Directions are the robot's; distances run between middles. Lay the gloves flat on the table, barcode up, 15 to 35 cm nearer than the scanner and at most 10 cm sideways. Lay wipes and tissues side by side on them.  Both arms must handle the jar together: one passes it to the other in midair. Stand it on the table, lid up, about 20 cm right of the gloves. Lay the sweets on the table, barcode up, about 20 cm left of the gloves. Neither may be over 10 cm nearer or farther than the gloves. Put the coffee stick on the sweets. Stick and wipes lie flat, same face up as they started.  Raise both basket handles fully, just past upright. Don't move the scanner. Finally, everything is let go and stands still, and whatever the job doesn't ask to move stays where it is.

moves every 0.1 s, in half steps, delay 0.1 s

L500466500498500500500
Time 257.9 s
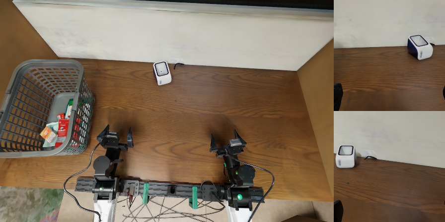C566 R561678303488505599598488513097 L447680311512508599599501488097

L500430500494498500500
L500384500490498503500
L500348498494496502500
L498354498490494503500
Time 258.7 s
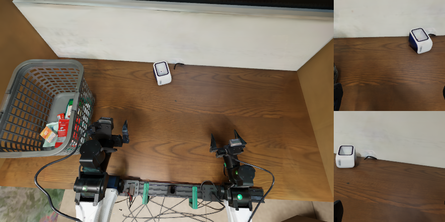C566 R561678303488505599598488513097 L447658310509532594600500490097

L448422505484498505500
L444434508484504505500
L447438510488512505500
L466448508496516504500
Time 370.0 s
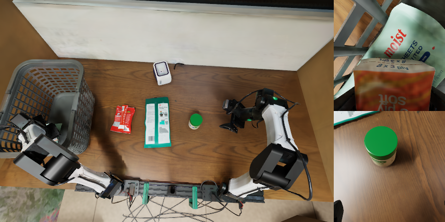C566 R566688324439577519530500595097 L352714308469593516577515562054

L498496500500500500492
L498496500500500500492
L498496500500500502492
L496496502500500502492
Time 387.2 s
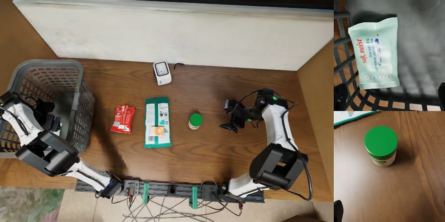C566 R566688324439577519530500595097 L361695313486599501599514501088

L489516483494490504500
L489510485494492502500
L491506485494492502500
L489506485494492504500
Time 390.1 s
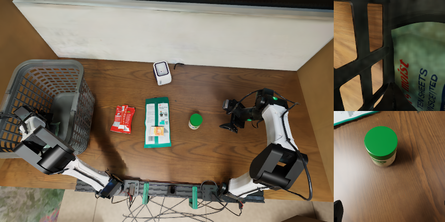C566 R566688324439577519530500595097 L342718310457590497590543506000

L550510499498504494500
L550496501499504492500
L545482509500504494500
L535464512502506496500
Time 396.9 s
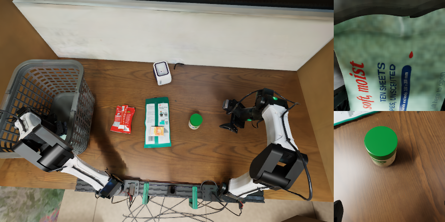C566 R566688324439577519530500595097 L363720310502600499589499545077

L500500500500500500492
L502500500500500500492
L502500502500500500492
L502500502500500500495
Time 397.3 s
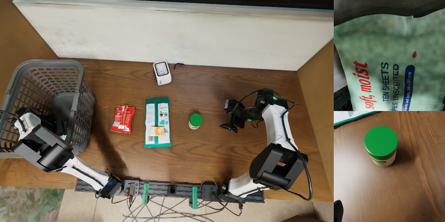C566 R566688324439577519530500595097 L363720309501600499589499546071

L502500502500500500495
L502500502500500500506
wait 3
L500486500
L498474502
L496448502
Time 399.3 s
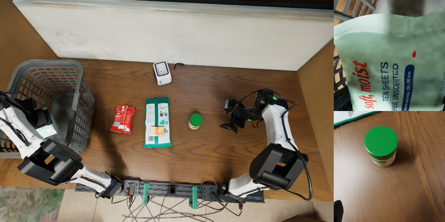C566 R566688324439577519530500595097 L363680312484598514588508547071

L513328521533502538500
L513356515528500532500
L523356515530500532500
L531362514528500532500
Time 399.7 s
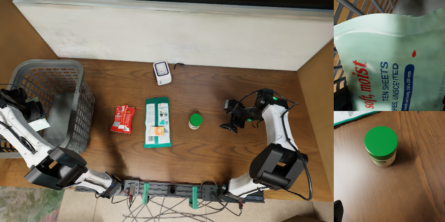C566 R566688324439577519530500595097 L363663315472593526587513547071

L545354517533500538500
L553344517537498542500
L567352510530490532500
L574376503519484519500
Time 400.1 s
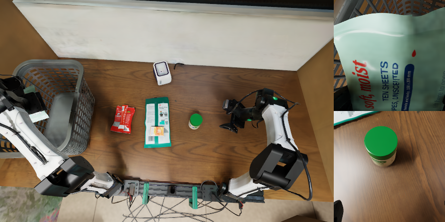C566 R566688324439577519530500595097 L371645320460583540586518548071

L573400505513476509500
L567412506512472505500
L549432507510472503500
L547448509516472503500
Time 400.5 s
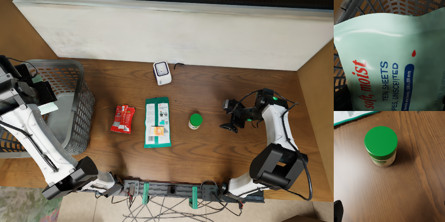C566 R566688324439577519530500595097 L386633322458581540583517553071

L555454510524470506500
L556454504526474506500
L562454494530472504500
L565454488534472502500
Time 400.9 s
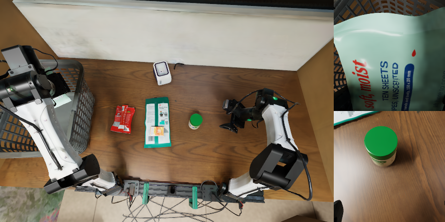C566 R566688324439577519530500595097 L396631328456580541579512561071

L565456488532474500500
L567464490530474496500
L568472492528472492500
L564478492525474490500
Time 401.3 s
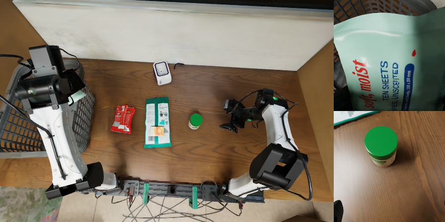C566 R566688324439577519530500595097 L410629330456576547574501567071

L561482490523474486500
L563486490523474482500
L562488492521476481500
L562498494519476479500
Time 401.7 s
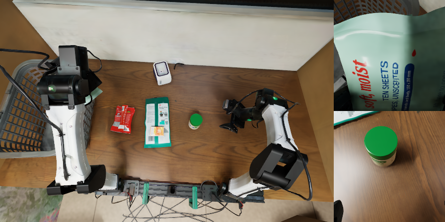C566 R566688324439577519530500595097 L423631332460577550569489572071

L562506498519476479500
L558512502515478479500
L556518502511478477500
L557522506506478476500
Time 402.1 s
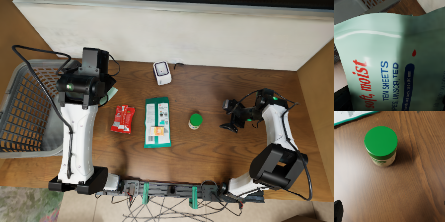C566 R566688324439577519530500595097 L436635333467580550561478576071

L559530508500482476500
L561542508494484476500
L561548506492484476500
L558548504490484477500
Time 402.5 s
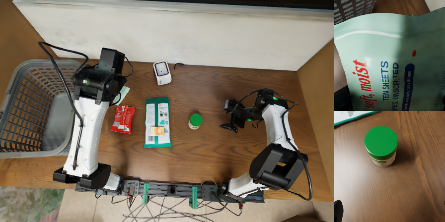C566 R566688324439577519530500595097 L445640335472584548553472580071

L556552504487484479500
L556556504485484481500
L556562504483486481500
L538542499487488487500
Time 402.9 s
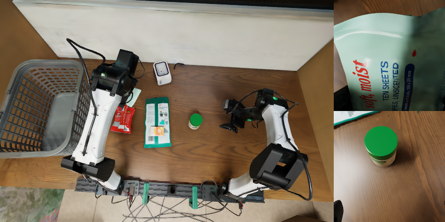C566 R566688324439577519530500595097 L456652337480591537543474586071

L534542500487488491500
L538546501486488493500
L544562503481488491500
L536554502484490493500
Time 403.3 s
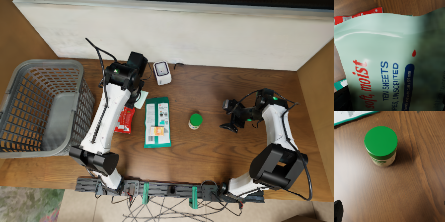C566 R566688324439577519530500595097 L462661338484595527537480591071

L534554500484488495500
L536554504484488495500
L540566505480486495500
L532554504484488497500
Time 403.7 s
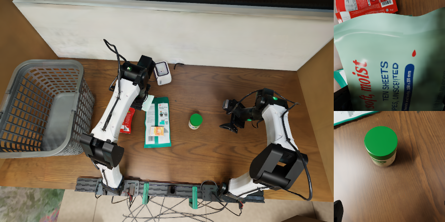C566 R566688324439577519530500595097 L468672338486598515531490595071

L534550502488488497500
L536550504492486495500
L542564505491486493500
L532554502492488495500
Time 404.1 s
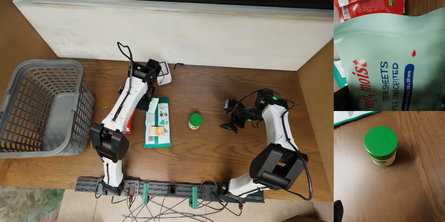C566 R566688324439577519530500595097 L474682339488599506524497597071

L534556500494488494500
L536556504497486492500
L542568503497484492500
L532554498496488494500
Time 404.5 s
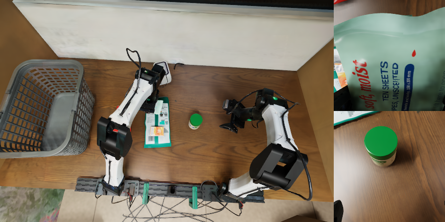C566 R566688324439577519530500595097 L479693340492600503517499598071

L532554498495486492500
L534558504497486490500
L538564503497484490500
L532568496494488494500
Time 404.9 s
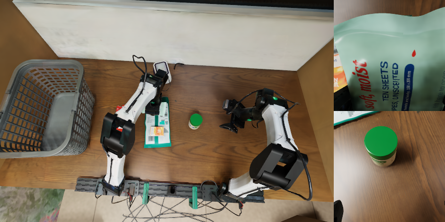C566 R566688324439577519530500595097 L484704342497600502510499599071

L524558494496492496500
L516546497
L510534497
L508528497
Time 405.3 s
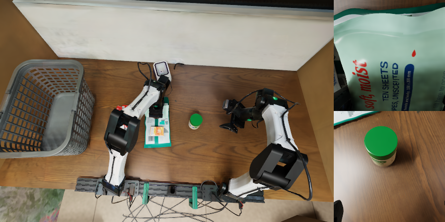C566 R566688324439577519530500595097 L488714341500600500505500600071

L506524498
L504522498
L504518498
L504518498
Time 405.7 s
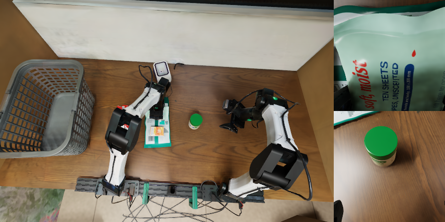C566 R566688324439577519530500595097 L488718341500600499505501600071

L504518500
L504518500
L504512498
L504506498
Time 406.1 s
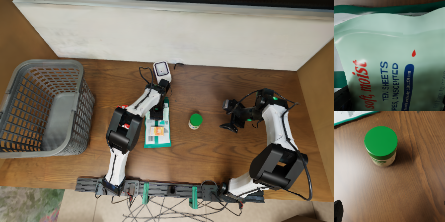C566 R566688324439577519530500595097 L488721341500600499505501600071

L504502500
L504500502
L504500500
L504500502
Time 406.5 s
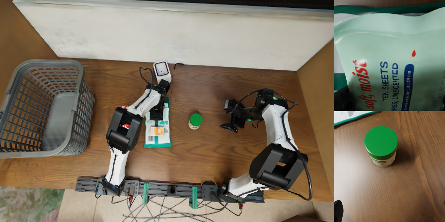C566 R566688324439577519530500595097 L488722341500600499505501600071

hold
hold
L500496504
L500496504
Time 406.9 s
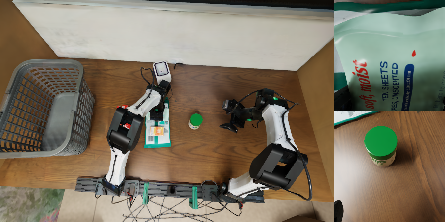C566 R566688324439577519530500595097 L488722340500600498506502600071

L502496504
L502496504
L502496504
L502496504
L502496504502500500520
L502496504502500500520
L500496504502500500511
L500496504
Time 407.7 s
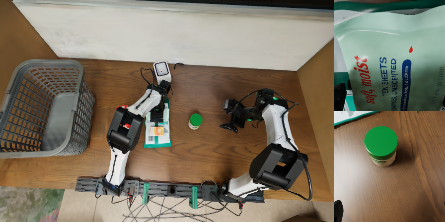C566 R566688324439577519530500595097 L489722340500600499506501600090

L500496504
L500496502
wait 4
L498468500
L498436502
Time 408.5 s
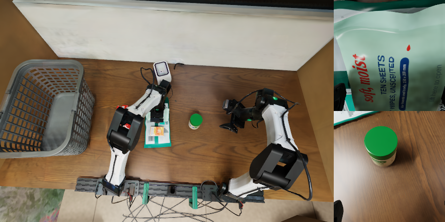C566 R566688324439577519530500595097 L489722341500600499506501600090

L494410504504502500500
L491394509508504499500
L469384510514518503500
L451378513520532507500
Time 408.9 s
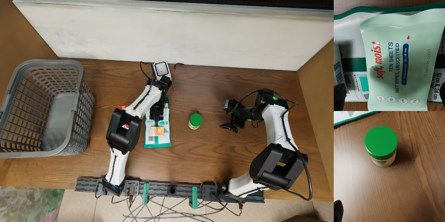C566 R566688324439577519530500595097 L488711340498600496507504600090

L435376512523542511500
L419378513523546515500
L415380512523548515500
L414382510521548517500
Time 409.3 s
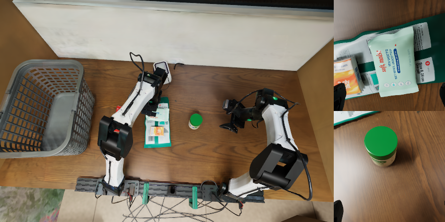C566 R566688324439577519530500595097 L480694341494600506524496597090

L414378508521550519500
L414378508521550519500
L406374506521552519500
L400370505521552521500
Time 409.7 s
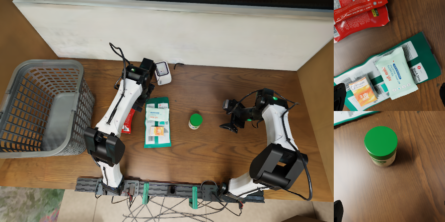C566 R566688324439577519530500595097 L470679342490598516543490590090

L398378505519552521500
L400386505519552521500
L402402504518554523500
L406414504516554523500
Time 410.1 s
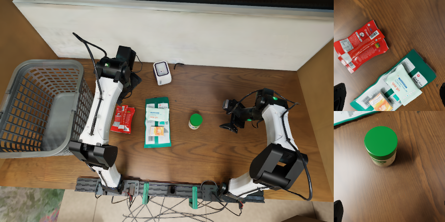C566 R566688324439577519530500595097 L453659345487595530564485575090

L410428502516554523500
L416438504515554521500
L446454500511544515500
L450464501511546513500
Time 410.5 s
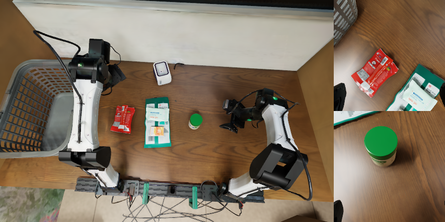C566 R566688324439577519530500595097 L437650347484590540580488559090

L444468508515548513500
L428478509517550515500
L426496505511552517500
L432512508507554518500
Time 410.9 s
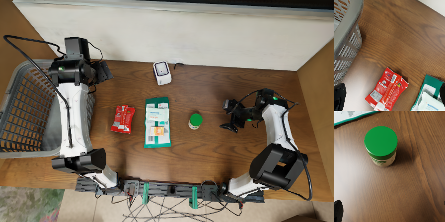C566 R566688324439577519530500595097 L426645351486584552590489542090

L439522510505550514500
L448522507505546512500
L472516502503536508500
L478516503502532506500
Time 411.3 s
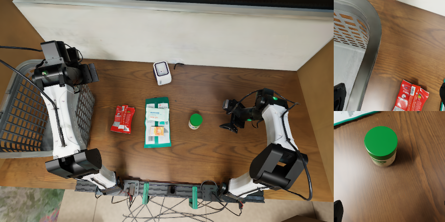C566 R566688324439577519530500595097 L413647354489581558597495525090

L480518505502528504500
L474522506502524502500
L476526506500520500500
L482530507498518500500
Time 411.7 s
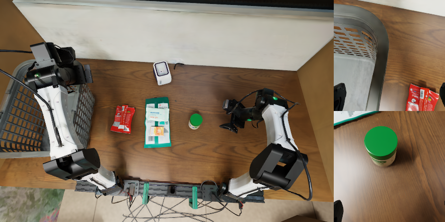C566 R566688324439577519530500595097 L409646356492578562599498515090

L484532507496516498500
L486534507496516498500
L484530505498514498500
L484526505500514498500
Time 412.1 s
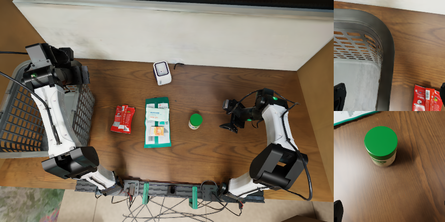C566 R566688324439577519530500595097 L406648357494578563600500509090

L488526503498512498500
L492530503496510496500
L496530502496508496500
L498526502496506494500
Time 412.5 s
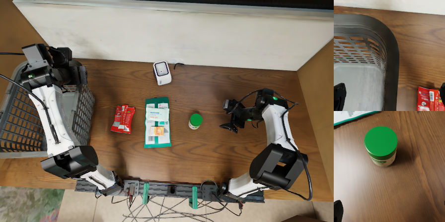C566 R566688324439577519530500595097 L404648357495577564600501506090

L498526500496506494500
L498526498496504494500
L498524498496504494500
L498522498496504496500
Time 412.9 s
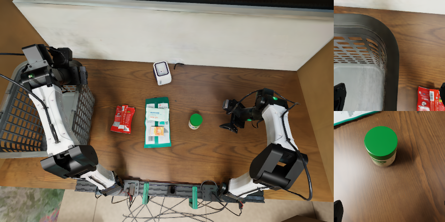C566 R566688324439577519530500595097 L404649357496577564600500505090

L500514500
L500506500
hold
hold
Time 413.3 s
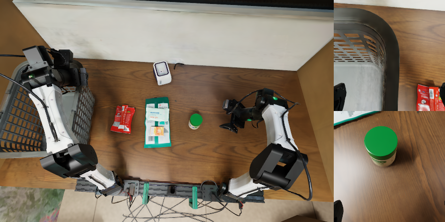C566 R566688324439577519530500595097 L404651357499578563600499503090

hold
hold
L499512510500500500495
L497520516500502500495
L499528520498502500492
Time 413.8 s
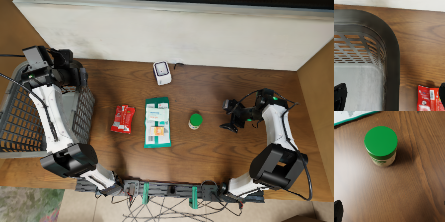C566 R566688324439577519530500595097 L404651358499578563600499503087

L501522514498502498492
L505516512498504500492
L505512512500504500492
L505514514500504500492
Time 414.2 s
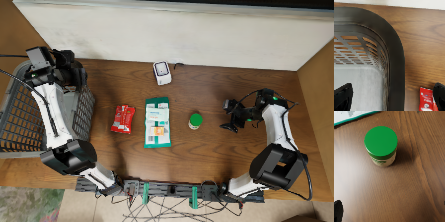C566 R566688324439577519530500595097 L403655361499578562600499503076

L507516514500504500492
L507518514500504500492
L507516512500504500492
L507510508500502500492
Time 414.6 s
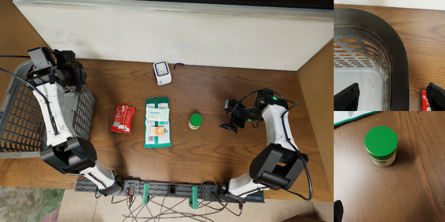C566 R566688324439577519530500595097 L402657362499578563600499502064

L508506505498502498492
L508502503500502500492
L506500504500502500492
L506496502500502500493
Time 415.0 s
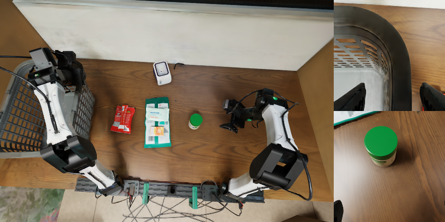C566 R566688324439577519530500595097 L402659363500578562600499501052

L508496501
L506496502
L506496502
L504496502
L504496502
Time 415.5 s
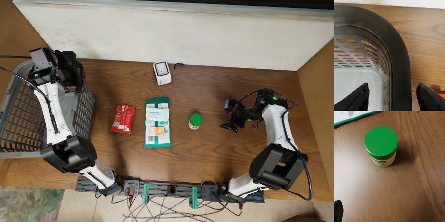C566 R566688324439577519530500595097 L402659363500578562600499501047

L504496502
L502494502
L500494502
L500494502
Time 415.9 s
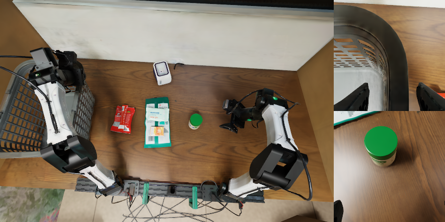C566 R566688324439577519530500595097 L403659363501579562600499501047

L498494502502500500492
L500494502502500500492
L500496500502500500484
L498498500500500500484
L498498500500500500484
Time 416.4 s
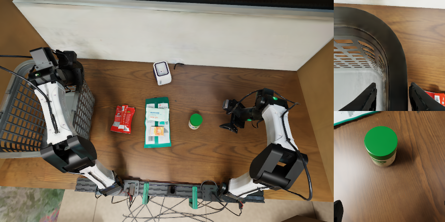C566 R566688324439577519530500595097 L403659363501578562600499501029

L498498500500500500485
L494498500500498502487
L492498501500496504489
L492498501500498504493
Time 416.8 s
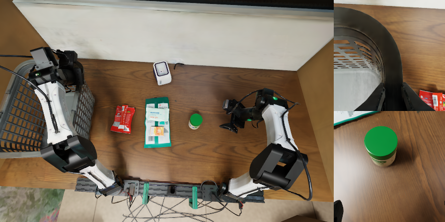C566 R566688324439577519530500595097 L404659363502578562600498500017

L492498499500498502493
L492500499500498502493
L496498500
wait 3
L498488500516498501490
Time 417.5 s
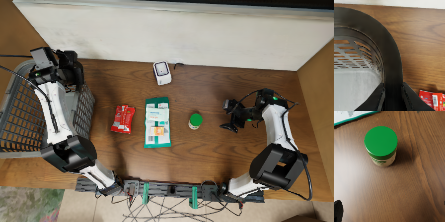C566 R566688324439577519530500595097 L404659363502578562600498500017

L498478498530498502490
L505472488540500501490
L512464473542504499490
L514456469546504497490
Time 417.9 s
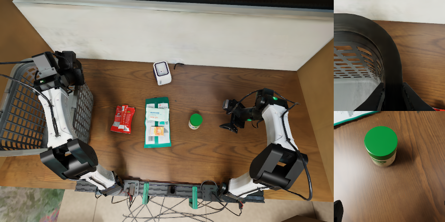C566 R566688324439577519530500595097 L402658366498568574600500502018

L514446467548504497490
L516440463548506497490
L517438461550506497490
L521438461552508497490
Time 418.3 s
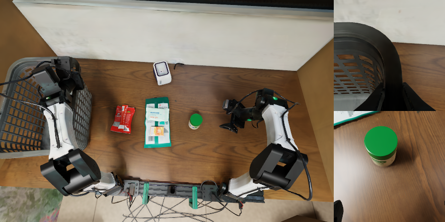C566 R566688324439577519530500595097 L401656365497548587600500503018

L527438460552510497490
L529442458550510497490
L525448454548508495490
L519456459532506494490
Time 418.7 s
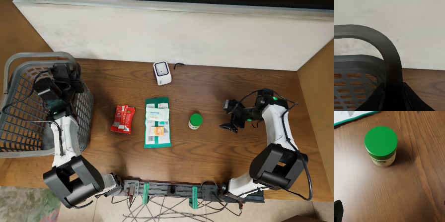C566 R566688324439577519530500595097 L401650363498522598600501502017

L518466467516504495490
L514472473508504495490
L512472475508502495490
L512472475508502495490
